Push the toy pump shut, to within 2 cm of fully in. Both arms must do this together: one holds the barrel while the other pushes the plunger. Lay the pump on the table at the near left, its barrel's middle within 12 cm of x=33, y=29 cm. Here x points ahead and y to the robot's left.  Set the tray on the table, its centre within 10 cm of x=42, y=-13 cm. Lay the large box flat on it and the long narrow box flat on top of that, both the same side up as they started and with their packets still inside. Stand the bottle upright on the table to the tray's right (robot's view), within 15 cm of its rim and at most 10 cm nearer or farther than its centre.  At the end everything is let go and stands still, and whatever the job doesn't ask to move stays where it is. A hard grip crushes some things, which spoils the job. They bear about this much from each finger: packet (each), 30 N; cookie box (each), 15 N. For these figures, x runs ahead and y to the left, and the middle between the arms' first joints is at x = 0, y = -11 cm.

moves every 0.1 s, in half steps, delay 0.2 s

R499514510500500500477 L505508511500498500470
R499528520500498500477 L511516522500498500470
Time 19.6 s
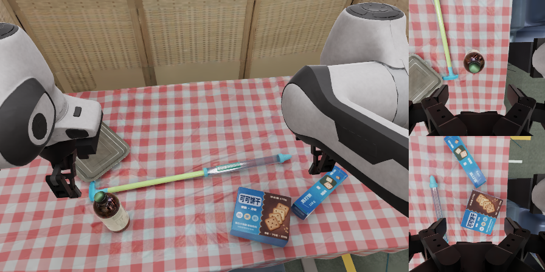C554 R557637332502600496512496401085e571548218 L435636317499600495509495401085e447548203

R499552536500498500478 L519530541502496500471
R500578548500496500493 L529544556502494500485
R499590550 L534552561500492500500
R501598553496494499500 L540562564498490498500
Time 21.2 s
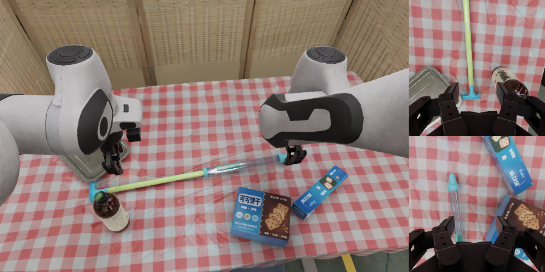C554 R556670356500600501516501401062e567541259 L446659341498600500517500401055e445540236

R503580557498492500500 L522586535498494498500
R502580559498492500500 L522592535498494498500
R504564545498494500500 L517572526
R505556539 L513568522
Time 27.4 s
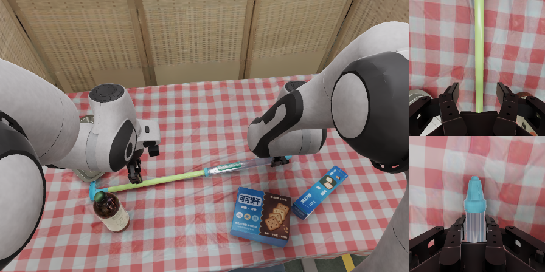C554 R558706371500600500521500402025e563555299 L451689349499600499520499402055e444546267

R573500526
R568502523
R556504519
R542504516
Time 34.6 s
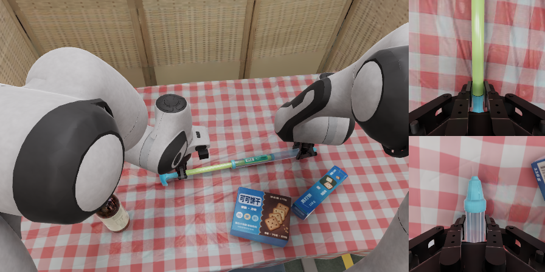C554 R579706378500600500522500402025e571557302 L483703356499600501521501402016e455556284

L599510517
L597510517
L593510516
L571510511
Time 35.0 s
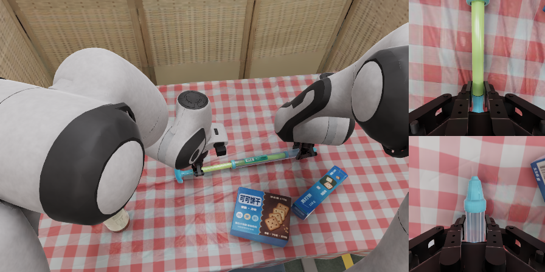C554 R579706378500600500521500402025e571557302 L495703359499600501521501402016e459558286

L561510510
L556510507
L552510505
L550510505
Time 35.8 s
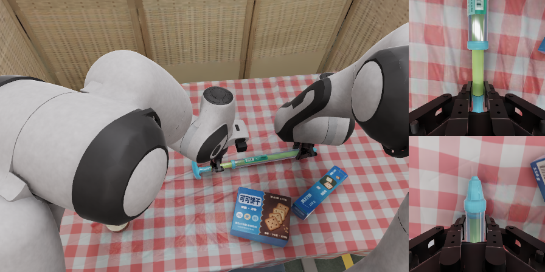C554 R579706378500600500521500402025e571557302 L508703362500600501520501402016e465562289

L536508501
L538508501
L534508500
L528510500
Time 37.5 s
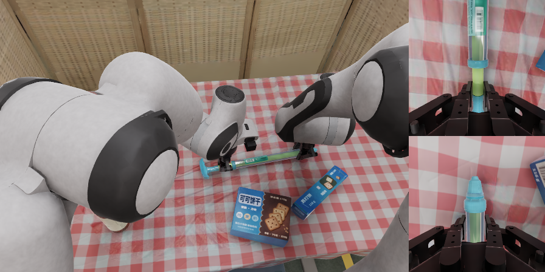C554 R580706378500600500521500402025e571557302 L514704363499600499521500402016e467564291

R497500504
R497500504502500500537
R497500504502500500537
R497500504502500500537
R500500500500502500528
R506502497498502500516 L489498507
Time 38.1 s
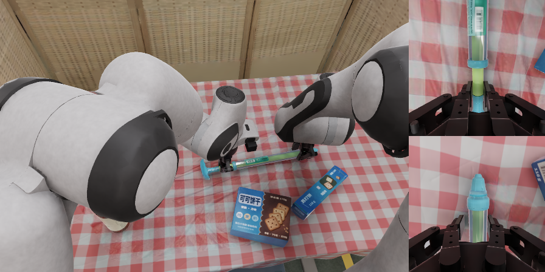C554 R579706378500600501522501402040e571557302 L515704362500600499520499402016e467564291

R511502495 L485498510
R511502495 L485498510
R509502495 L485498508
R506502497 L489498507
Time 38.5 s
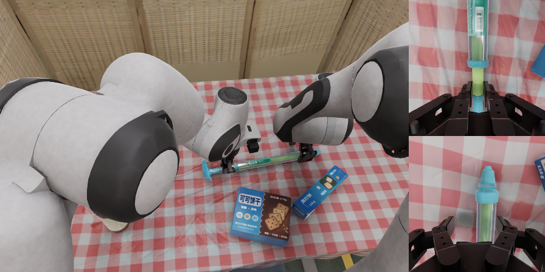C554 R578706379500600501522501403062e571557302 L516704362500600499520499402016e467564291

R504502497 L493498505
L496498501
L498498500
L500498500
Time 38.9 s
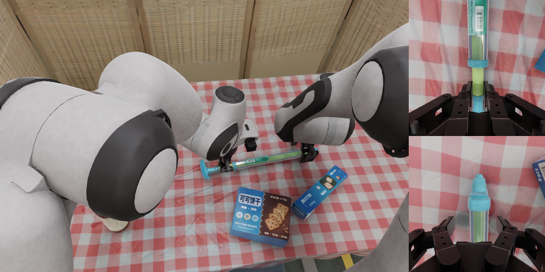C554 R579706379500600501522501402062e571557302 L515704363500600499521499402016e467564291

R498484498
R500466498500502502500
R506440483501514504500 L502480498
R514416468503524504500 L502462498
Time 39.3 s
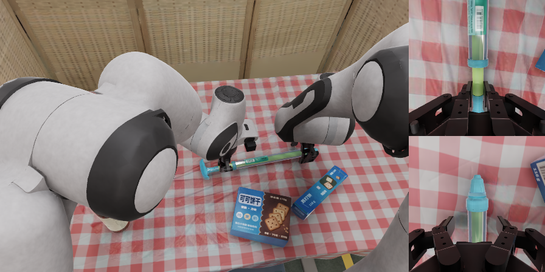C554 R579706378500600500521500402062e571557302 L515704363500600499521499402016e467564291

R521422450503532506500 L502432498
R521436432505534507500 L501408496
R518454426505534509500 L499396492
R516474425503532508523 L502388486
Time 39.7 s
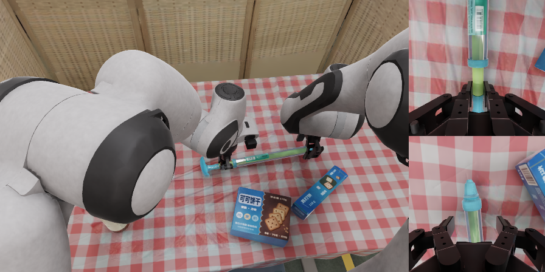C554 R582697377499600501510501401062e571553295 L515701364500600500520500402016e466563289

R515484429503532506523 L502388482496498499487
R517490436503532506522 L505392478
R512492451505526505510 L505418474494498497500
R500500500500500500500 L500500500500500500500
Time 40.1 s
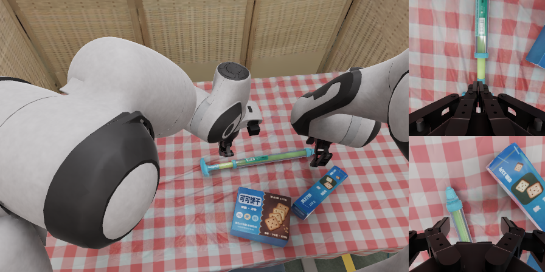C554 R585693368495600501493501400080e572548287 L514685366498600502519502402001e463557282

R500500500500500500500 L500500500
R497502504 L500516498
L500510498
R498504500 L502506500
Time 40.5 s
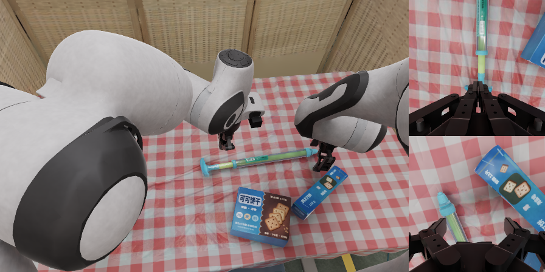C554 R586692365493600501487501401085e572547285 L514678366497600502520503402001e462554279

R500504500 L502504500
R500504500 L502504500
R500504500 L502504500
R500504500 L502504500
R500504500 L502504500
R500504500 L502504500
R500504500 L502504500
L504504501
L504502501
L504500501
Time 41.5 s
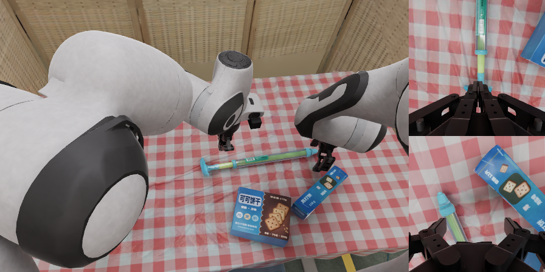C554 R586692365493600501487500401085e572547285 L513679366497600502519503402001e462554279

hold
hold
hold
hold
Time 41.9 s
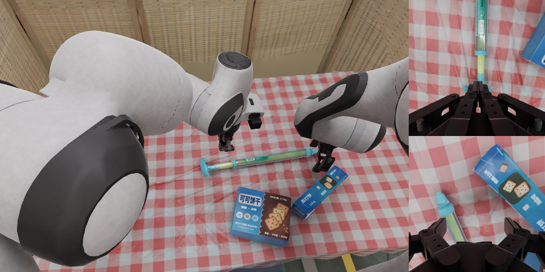C554 R586693364493600501487500401085e572547285 L514680366497600502519503402001e462554279

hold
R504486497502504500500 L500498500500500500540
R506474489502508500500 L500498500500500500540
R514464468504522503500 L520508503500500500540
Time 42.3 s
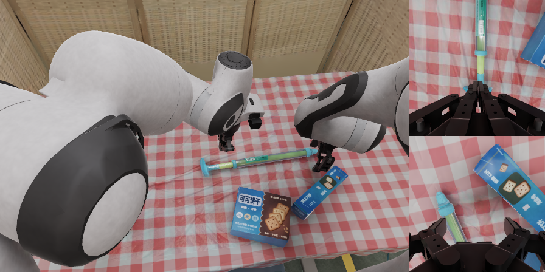C554 R586692365493600501487500401085e572547285 L514680366498600502519502402001e462554279

R521456444503536504500 L538520505500500500540
R527458419505546509500 L561534508498500500537
R527462399507552511500 L577548510498500500526
R513470415507542509500 L565544511498498500514
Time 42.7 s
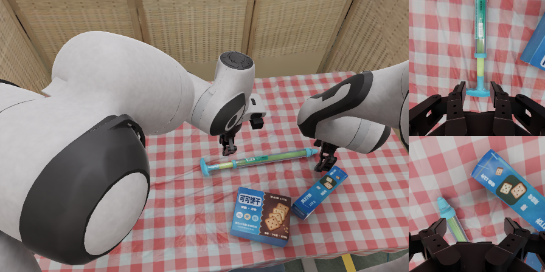C554 R588691363493600502479501402085e572546282 L516680366498600502518502402042e463555280

R510476421507538509500 L569550511
R505480428507538507500 L569554513
R507484430509540507500 L573556514500494502500
R514488421509548509500 L569564513
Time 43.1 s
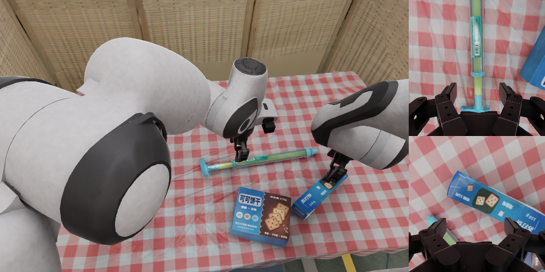C554 R593688352491599504460500408085e573543273 L525686367500600500517500401062e467560286

R515490417509550509500 L559568514500496502500
R512490427509542507500 L543556512
R509494435509538507500 L525548511
R504496442509534507500 L513536510501496504500
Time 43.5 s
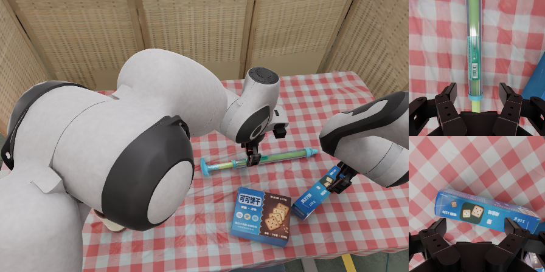C554 R596688344489599508443500418085e573542267 L535695367501600499517499401062e472567291

R503498448507530507500 L505526507503496504500
R502498454507526505500 L503522504503496504500
R499496464505520505500 L503516504503496504500
R498498471506516503500 L501516504503496504500
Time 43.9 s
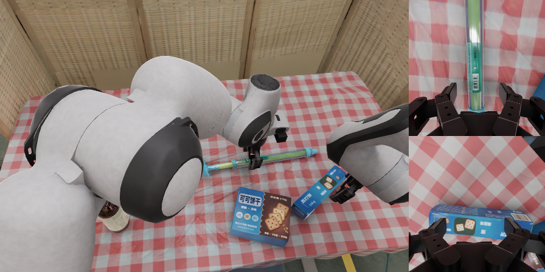C554 R598690337488599512432500427085e573541263 L537701368501600498517498401062e474571294

R495500475506514503500 L501516504503496504500
R495504477506514503500 L501518504505496505500
R495508477506512503500 L501520504505496505500
R495510477506510503500 L501522504503496504500
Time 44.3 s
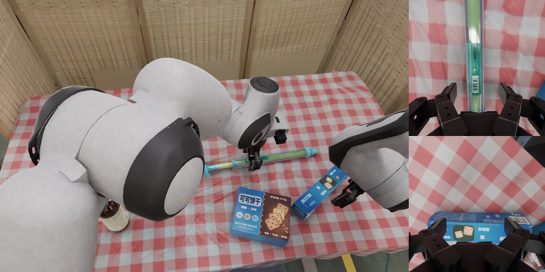C554 R599691334488598513427500432085e573541263 L537703368501600498517497401062e474572295

R495508479504506503500 L501516504503496504500
R494506483 L501512504503496504500
R496506485 L501506506503496504500
R496504487 L499504506503496504500
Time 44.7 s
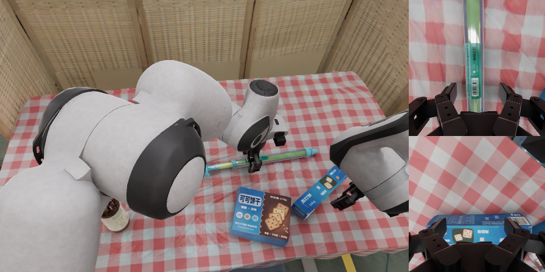C554 R599691333488598515424500435085e573541263 L537705368502600498517497401062e475573296

R496504487 L499502506505496505500
R494504487 L499502504503496504500
R495504489 L500502502503496504500
R495502491 L502502500
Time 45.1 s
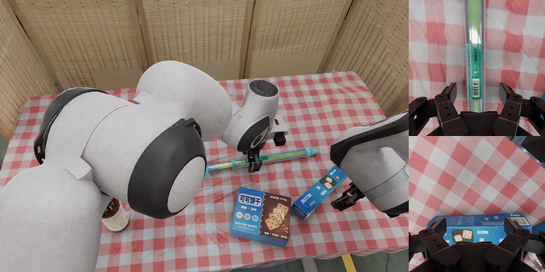C554 R599692332487598515424500435085e573541263 L537705368501600498517498402062e475574296

R497500496
hold
R500496502
R500496502
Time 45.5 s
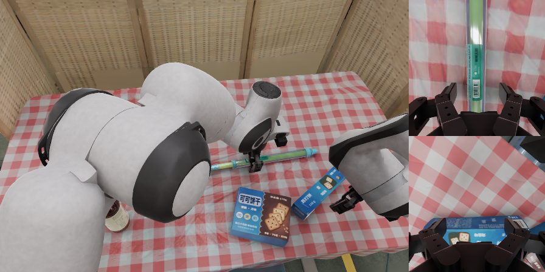C554 R599692331488598515424500436085e573541263 L537705368500600499519499402062e476574295

R500496502
R500496502
R500496502
R500496502
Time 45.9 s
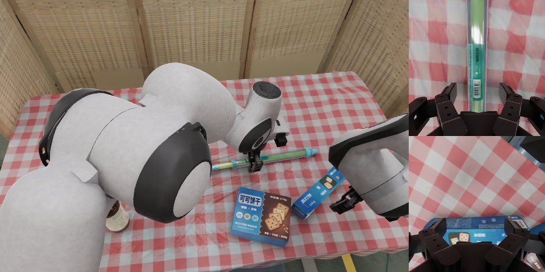C554 R599692331488598515424500436085e573541263 L537705369499600500519500402062e476574295

R500496502
R500496502
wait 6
L500500500500500500460
L500500500500500500460
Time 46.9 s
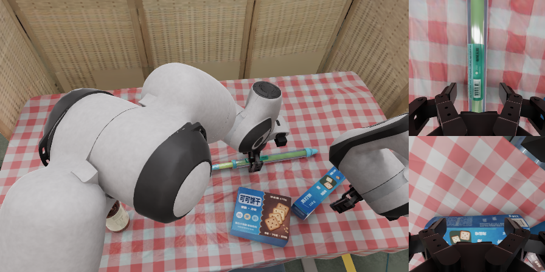C554 R599692331488598516424501436085e573541262 L537705369499600500519500402062e476574295

L500500500500500500460
L500500500500500500460
L500500500500500500467
L500500500500500500475
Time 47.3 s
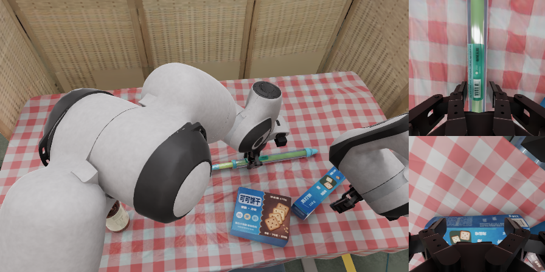C554 R599692331488598516424501436085e573541262 L537705369499600500519500402029e476574295

L500500500500500500475
L500500500500500500475
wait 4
L500484500
L500466500
L500426498
L499388496
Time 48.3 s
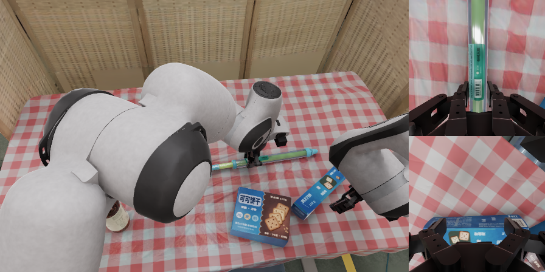C554 R598692331487598516424500436085e573541262 L537705369499600500519500402025e476574295

L493348493
L489324489
L490316485
L490320481
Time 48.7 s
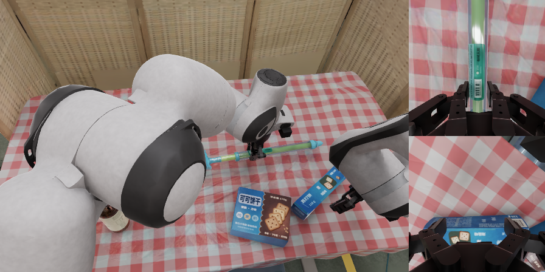C554 R599692331487598516423500436085e573541262 L538693371499600501519501402025e474569292

L493326477494500497490
L495334475492500497490
L474346470492506497490
L454356466493510495490
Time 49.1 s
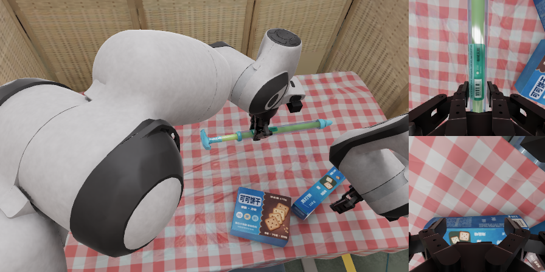C554 R599692331487598516423500436085e573541262 L537667372497600503520504402025e469559283

L429398458491514495490
L411436454491516495490
L402470447491518495490
L422492445491516495490
